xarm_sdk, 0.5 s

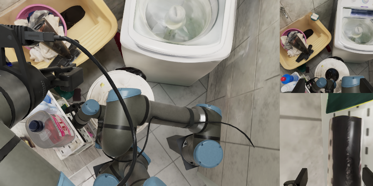R 301 398 661, -17 61 -77, 23 -73 -64, 88. L 358 151 1530, 46 -16 -87, -34 -94 0, 87. Camera 184 20 1970, 15 -5 -99, -31 -95 0
right.set_servo_cartesian([301.3, 397.7, 661.5, -140.4, -1.0, 16.8])
right.set_gripper_position(850)
left.set_servo_cartesian([357.7, 151.2, 1529.7, -179.8, -29.2, -20.0])
left.set_gripper_position(843)

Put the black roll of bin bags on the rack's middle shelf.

right.set_servo_cartesian([346.2, 300.1, 689.8, -135.5, -0.9, 16.7])
left.set_servo_cartesian([357.6, 151.2, 1529.7, -179.7, -29.2, -20.1])
left.set_gripper_position(844)
